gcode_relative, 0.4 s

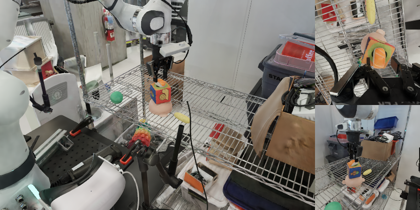R 673 7 172, 0 0 -100, -97 24 0, 55. Camera -96 -539 655, 67 49 -56, 59 -81 0

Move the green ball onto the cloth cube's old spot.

G91 G1 X-31.5 Y76.1 Z-1.3 A0.2 B0.0 C-0.5 S88.6
